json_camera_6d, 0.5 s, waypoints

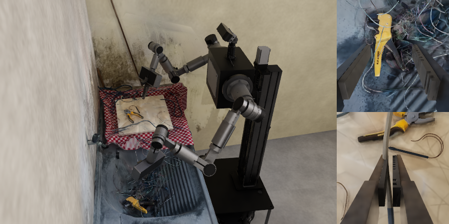R -155 -94 2022, -32 90 29, -63 -43 65, 5. L -125 328 1576, -26 64 73, 69 -41 60, 40. Camera 1202, 0 -83 -56
{"right": {"position": [-0.155, -0.094, 2.022], "rotation": [-0.708, -0.025, -0.706, -0.628, -0.434, 0.646], "gripper": 0.005}, "left": {"position": [-0.125, 0.328, 1.576], "rotation": [-0.680, -0.654, 0.331, 0.686, -0.410, 0.601], "gripper": 0.040}}

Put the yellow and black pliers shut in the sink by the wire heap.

{"right": {"position": [-0.155, -0.094, 2.022], "rotation": [-0.708, -0.025, -0.706, -0.628, -0.434, 0.646], "gripper": 0.000}, "left": {"position": [-0.125, 0.202, 1.619], "rotation": [-0.651, -0.700, 0.293, 0.699, -0.402, 0.591], "gripper": 0.049}}
